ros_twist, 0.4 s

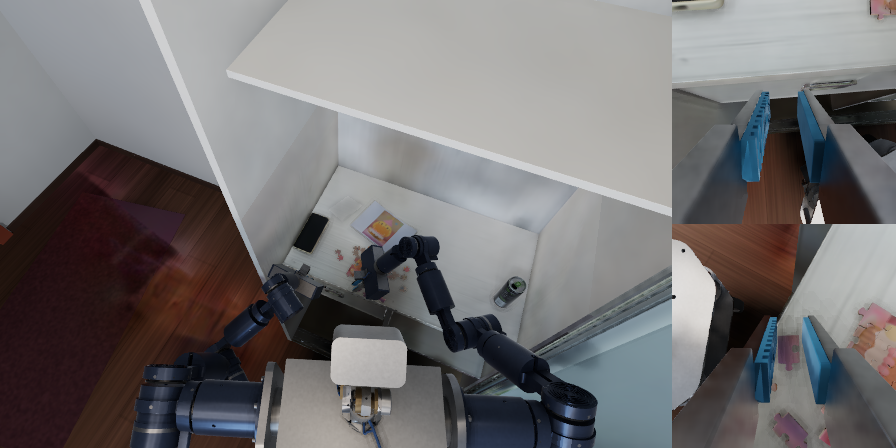R 443 7 31, -7 46 -88, 99 13 0, 16. L 445 169 70, 43 -21 -88, -43 -90 1, 17. Camera -83 37 1326, 51 3 -86, 5 -100 -1

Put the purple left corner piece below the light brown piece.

right_twist: {linear: {x: -0.011, y: 0.002, z: -0.015}, angular: {x: 0.01, y: 0.01, z: 0.10}}
right_gripper: {position: 0.016}
left_twist: {linear: {x: 0.000, y: 0.000, z: 0.000}, angular: {x: 0.00, y: 0.00, z: 0.00}}
left_gripper: {position: 0.016}
